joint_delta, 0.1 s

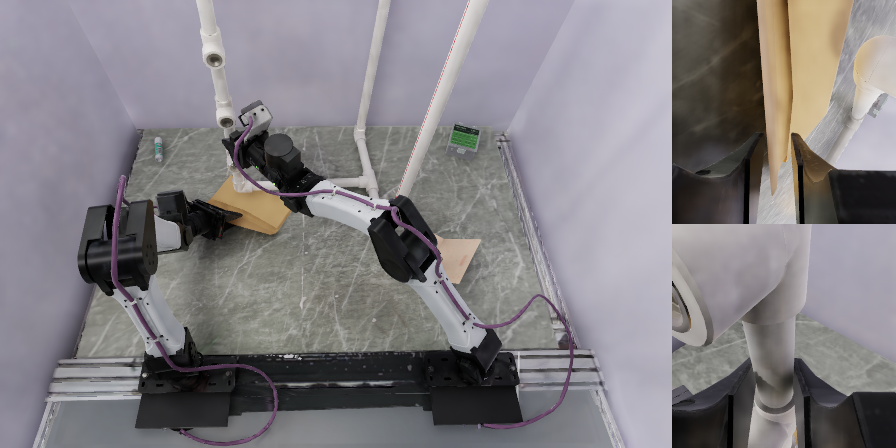R joints 49 141 116 29 4 4, 481 225 241, 71 70 8, 70 -71 -6, 25. L joints 8 108 40 23 29 -65, 396 248 26, 68 -40 -61, 54 -29 79, 20. Camera -183 12 944, 52 -3 -85, -2 -100 2

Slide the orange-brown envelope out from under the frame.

R499502500509487493475 L500500500500500500501
